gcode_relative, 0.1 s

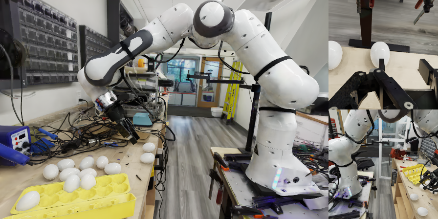R 508 -56 114, -64 8 -76, -4 99 13, 55. Camera 368 566 383, 5 -98 -21, -100 -6 5

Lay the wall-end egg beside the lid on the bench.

G91 G1 X15.6 Y16.5 Z-0.2 A3.6 B-3.7 C4.2 S62.4
